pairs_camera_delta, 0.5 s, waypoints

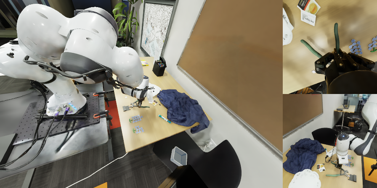R -18 121 855, -11 71 70, -9 69 -72, 15. Camera 754, 10 -68 -73

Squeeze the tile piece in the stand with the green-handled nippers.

position x=+4 y=+4 z=+13 rotation rx=+2.2 ry=-0.9 rz=-0.5 grip=-15
